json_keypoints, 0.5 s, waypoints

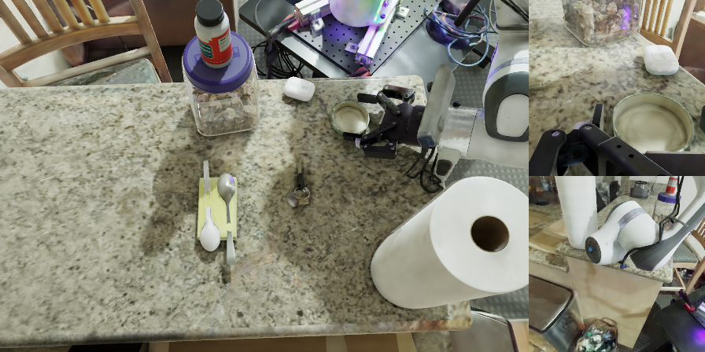R 385 236 23, 33 -88 -34, -94 -35 0, 86. Camera 792 382 733, -26 -25 -93, -67 74 0
{"arm": {"points": [345.3, 342.2, 63.2, 434.8, 255.1, 22.5, 335.1, 217.8, 22.6]}}

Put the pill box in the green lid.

{"arm": {"points": [350.6, 302.5, 119.3, 427.9, 223.9, 54.2, 344.7, 192.3, 54.4]}}
